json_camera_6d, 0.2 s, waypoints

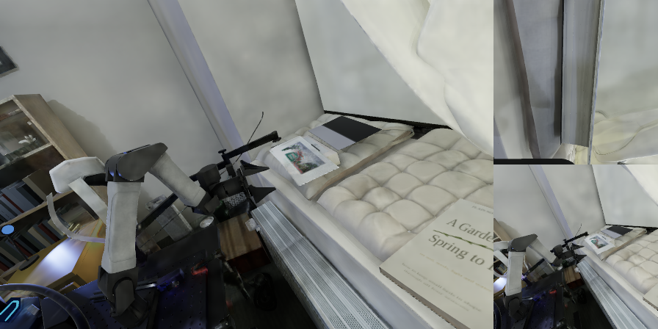R 71 48 697, 94 -35 4, -31 -88 -37, 74. Camera 457, -39 -82 -42
{"arm": {"position": [0.071, 0.048, 0.697], "rotation": [-0.161, -0.334, 0.929, -0.309, -0.877, -0.369], "gripper": 0.074}}

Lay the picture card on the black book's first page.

{"arm": {"position": [0.053, 0.039, 0.692], "rotation": [-0.168, -0.364, 0.916, -0.317, -0.860, -0.400], "gripper": 0.074}}
